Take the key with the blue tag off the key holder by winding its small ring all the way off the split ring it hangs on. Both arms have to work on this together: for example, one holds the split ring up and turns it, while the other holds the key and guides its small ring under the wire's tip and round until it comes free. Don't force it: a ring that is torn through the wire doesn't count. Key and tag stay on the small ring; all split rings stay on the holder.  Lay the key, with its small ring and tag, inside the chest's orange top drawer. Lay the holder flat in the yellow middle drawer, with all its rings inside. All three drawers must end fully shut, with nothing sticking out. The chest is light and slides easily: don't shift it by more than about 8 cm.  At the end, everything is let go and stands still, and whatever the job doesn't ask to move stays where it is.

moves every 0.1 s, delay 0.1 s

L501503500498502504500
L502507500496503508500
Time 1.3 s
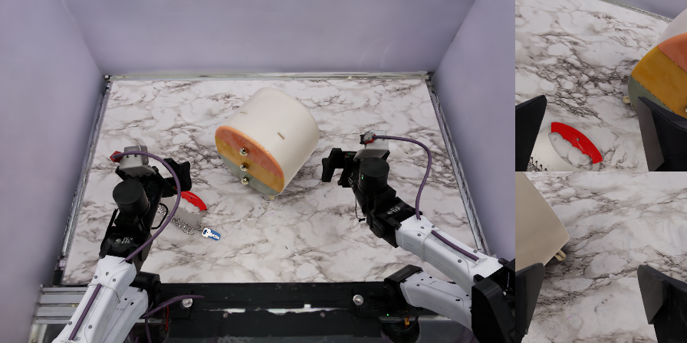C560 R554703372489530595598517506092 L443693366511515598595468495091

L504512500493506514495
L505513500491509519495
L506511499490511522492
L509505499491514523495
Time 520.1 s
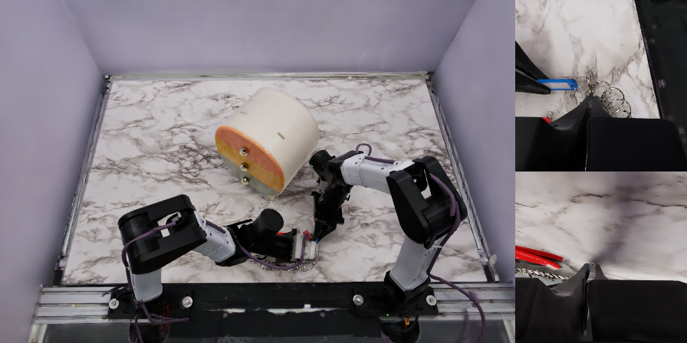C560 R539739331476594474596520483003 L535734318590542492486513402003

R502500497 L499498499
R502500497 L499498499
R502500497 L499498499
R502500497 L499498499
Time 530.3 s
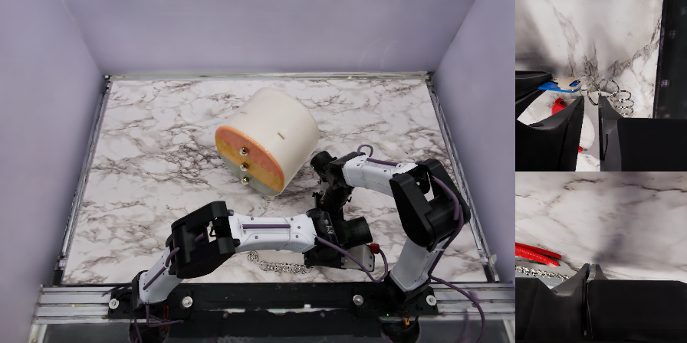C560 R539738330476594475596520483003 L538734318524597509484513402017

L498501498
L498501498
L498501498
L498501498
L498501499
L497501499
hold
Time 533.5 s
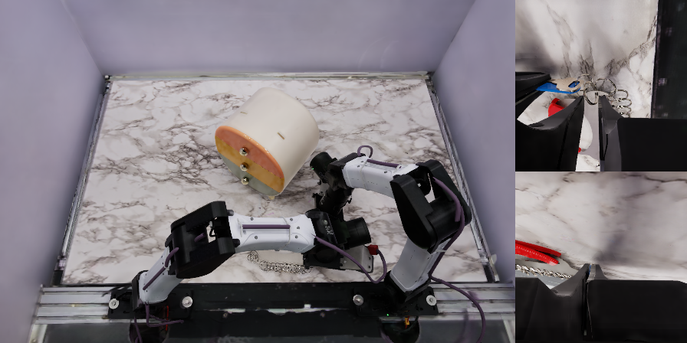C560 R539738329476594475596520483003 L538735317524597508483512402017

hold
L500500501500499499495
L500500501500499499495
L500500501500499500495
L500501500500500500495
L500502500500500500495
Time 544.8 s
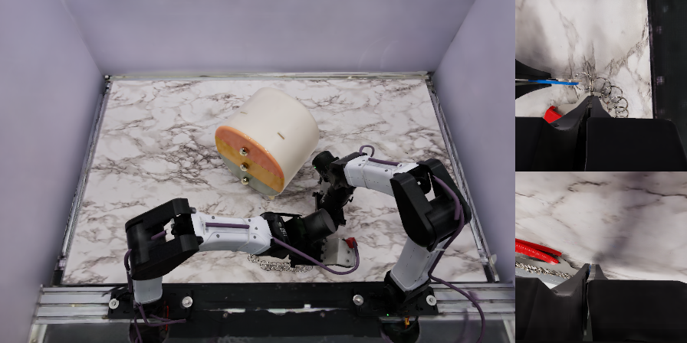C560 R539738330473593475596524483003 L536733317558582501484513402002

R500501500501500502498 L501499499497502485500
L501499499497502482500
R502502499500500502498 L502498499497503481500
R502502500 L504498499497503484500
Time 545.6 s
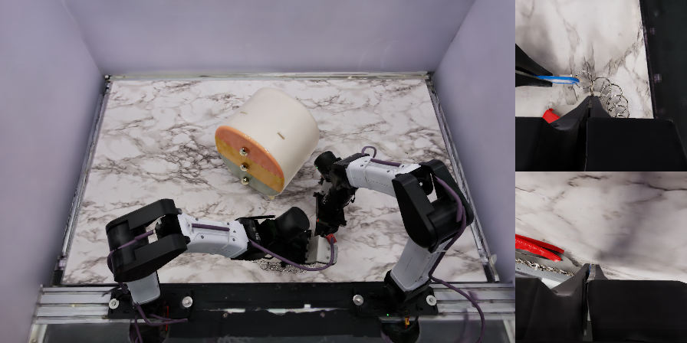C560 R539738330470592474595526481003 L535732317575566497485513402002

R501501501 L503498500499500497500
L503498500499500497500
L503498500499500497500
L503498500499500497500
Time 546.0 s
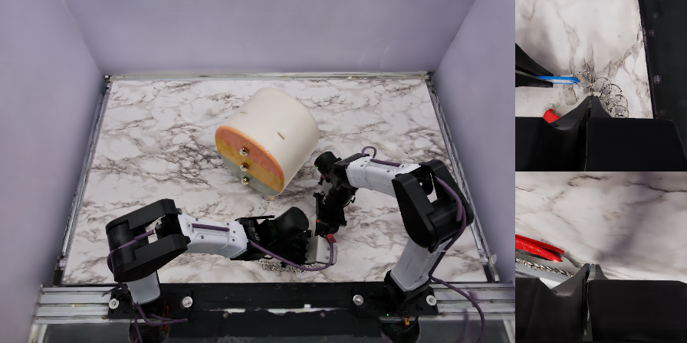C560 R539738330470592474595527483003 L535732317576565497484513402002

L503498500
L503498500
L503498500
L502499500
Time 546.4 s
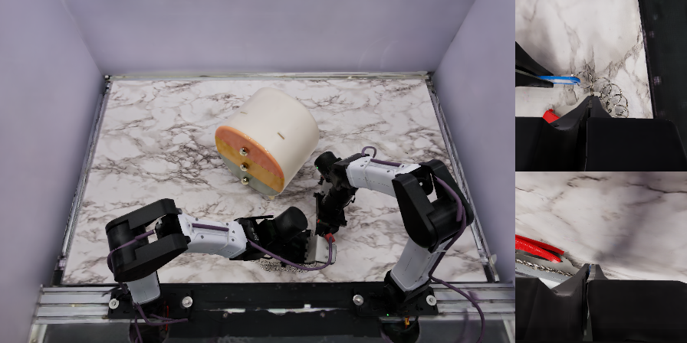C560 R539738330470592474595526483003 L535732317577564496485512402002

hold
hold
hold
hold
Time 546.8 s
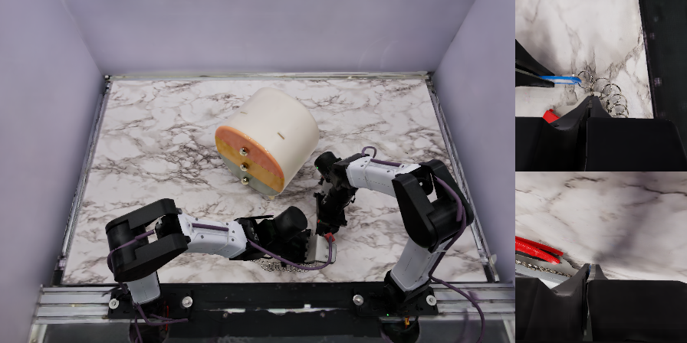C560 R539738330470592475595526483003 L535732317577563496485512402002

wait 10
R499499500 L500500499499501497500
R498499498500500499498 L500501499499501494500
R498498497 L500501499498501492500
R498497496500500497498 L501501499498501491500
R499497497500500497498 L501501499498501492500
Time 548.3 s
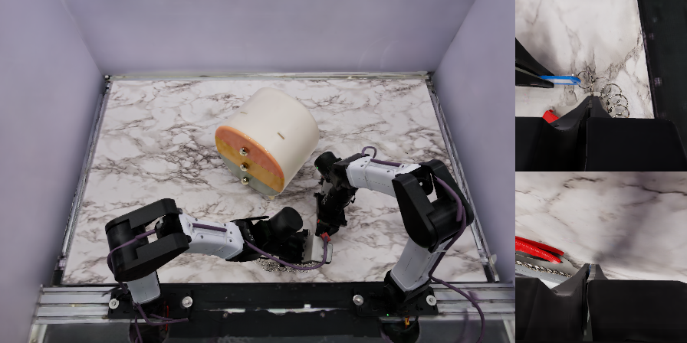C560 R539738330470592475595526482003 L535732317581559495485513402002

R499497497500500497498 L502501499498501492500
R500496497500499496498 L502503499498501491500
R500496497500499496498 L503504499498501490500
R499495497500499496498 L503504499498501490500
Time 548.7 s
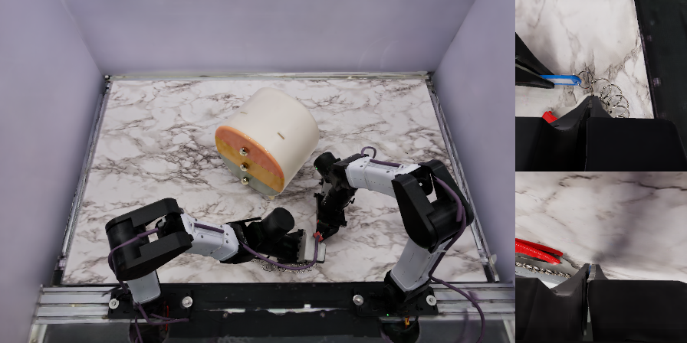C560 R539739329472593475595523481003 L535732317585552494485513402002

R499494498500499497497 L503504500498501492500
R498494498 L502503500499500495500
R497494499 L501502501
R496494499 L501502501
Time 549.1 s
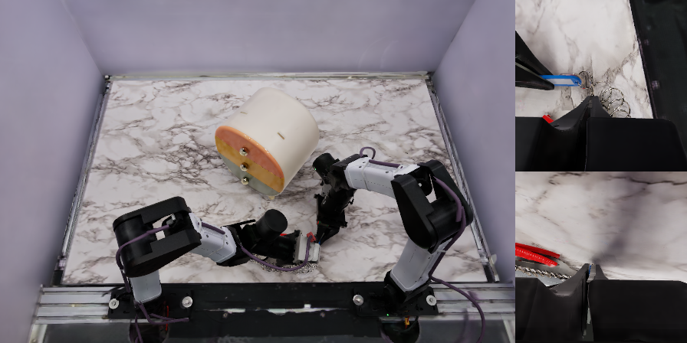C560 R540739329475593474596521481004 L535733317589545492485512402002

R496494500 L501503502
R497495501 L501503503
R497496501 L500503503
R498498500 L500502503
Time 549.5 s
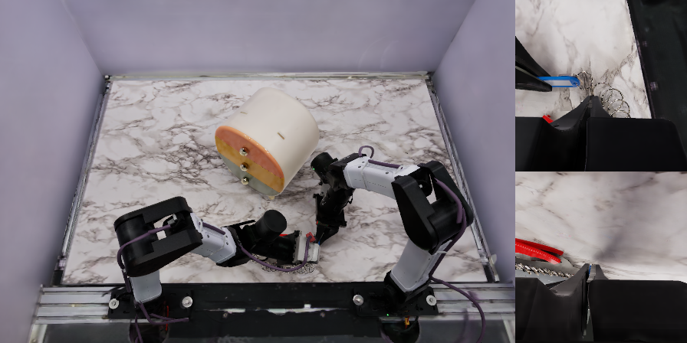C560 R540738329476594475597519482004 L535733316589544491484512402002

R498499500 L499502502
R498499500 L499502502
L499502502
L499502502
L499502502
L499502502
L499502502
L499502502
L499502502
L499502502
L499502501
hold
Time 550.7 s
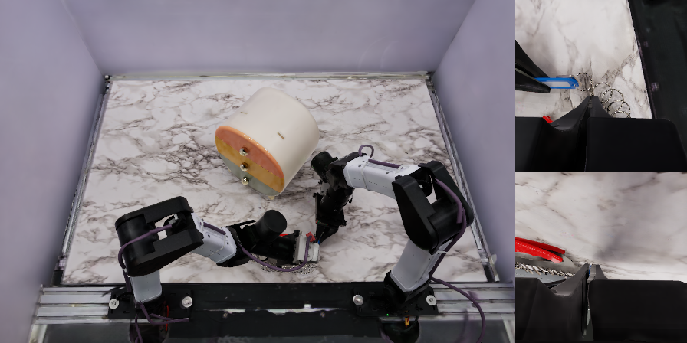C560 R539737329476594475596520482004 L535733317589544492485512402002

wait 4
R500500497
R500500495
R500500495 L500501501500500501514
R500501495 L500501500500500501511
R501502494 L500500500499500501508
R502502492497500499497
R503502491497500499497
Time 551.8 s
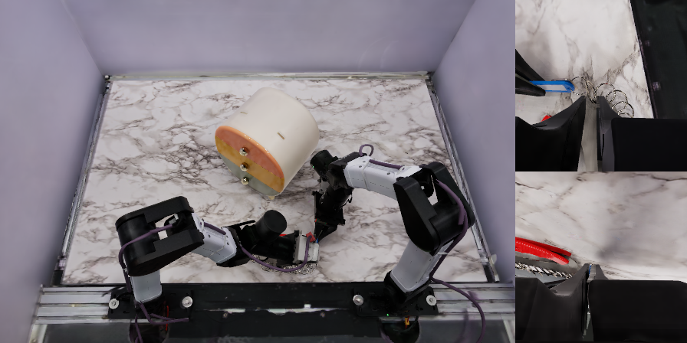C560 R538737330475594478596522483004 L535733317589544492485512402014

R503502491497500498497
R503502491497500498497
R503502492497500499497
R503502492497500499497 L501499500500500504500
R503501494 L502497501502500506500
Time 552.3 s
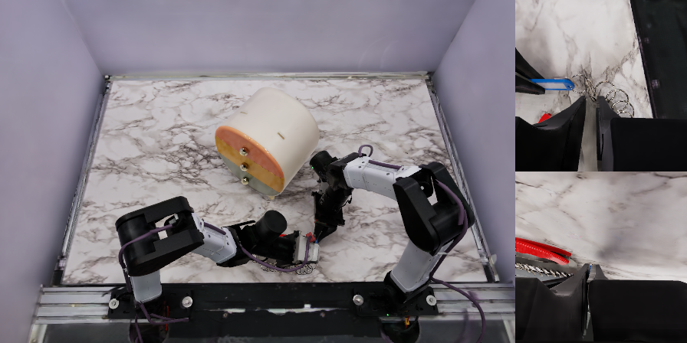C560 R538737330475594477596521483004 L535734317589545492485511402013

R503500496 L502497501503499513500
R502500498 L501497501505498519500
R502500498 L500497501506498523500
L499497502507498524500
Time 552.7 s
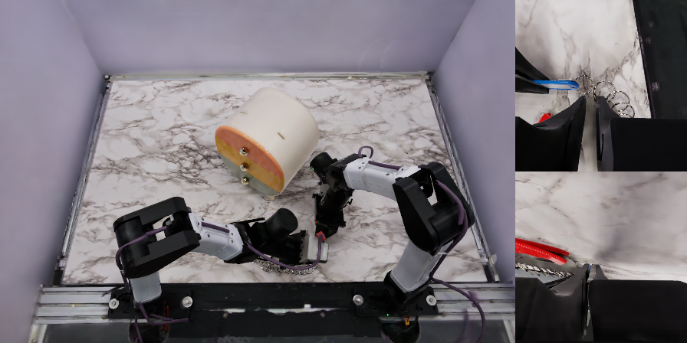C560 R539737328476594475596520482004 L536735316582557493485508401013

R500500502 L498496503507498524500
R500500503 L498497504508498524500
R499500503 L498499505507499522500
R500500503 L494506504506499520500
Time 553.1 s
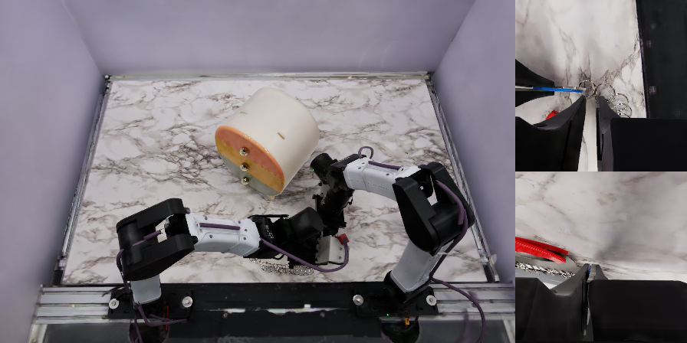C560 R539737328476594475596520482004 L539732316568573497486509401013

R500500503 L490509504505499518500
R500500503 L492506505505499516500
R500500503 L497502505506499517500
R500500503 L501499505506499518500
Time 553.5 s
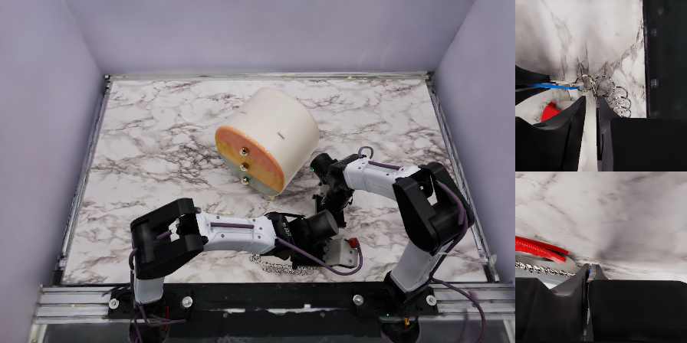C560 R539737328476594475596520482004 L537734316553585500486509401013

R499500503 L501499504506499520500
R499500503 L497501504506499522500
R499500503 L496502503506499523500
R499500503 L494502503506498524500
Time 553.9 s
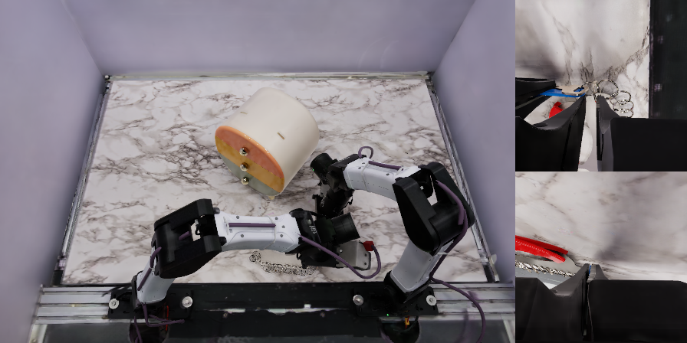C560 R539737328476594475597520484004 L539734317536593504484510402013

R499500503 L495502503505498521500
R498500502 L495502502504498517500
R498499502 L495501502503499511500
R498499501 L496500502503499506500
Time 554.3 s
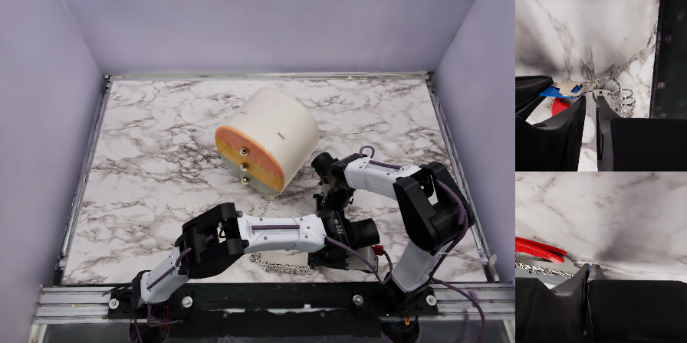C560 R540737329476594475596520483004 L539735317516598508484511402013

L498499502502500503500
R500501498 L500498502
R500501498 L502498502
R501502498 L503499502
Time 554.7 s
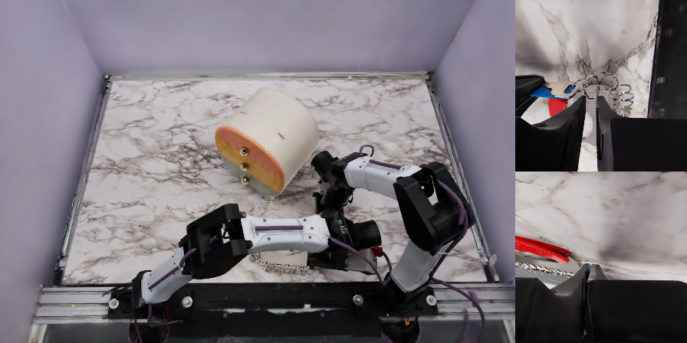C560 R539737329475594476596521483004 L538735317512599508484510402013

R501502498 L503499502
R501501498 L503500501
hold
hold
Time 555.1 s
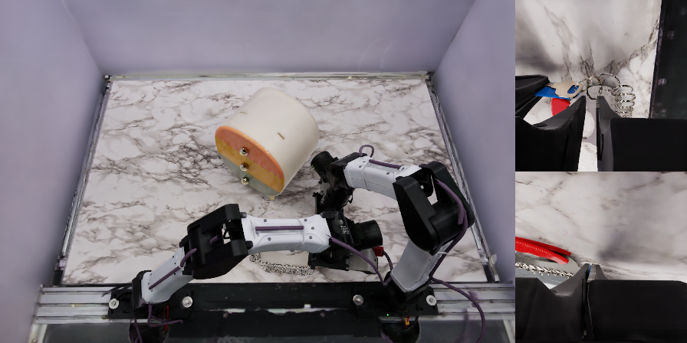C560 R539737329475594476596521482004 L538735317513599509483511402013

hold
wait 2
R501501498 L501500500500500499507
R502501498 L501500499500500499507
R502501498 L502500499500500500505
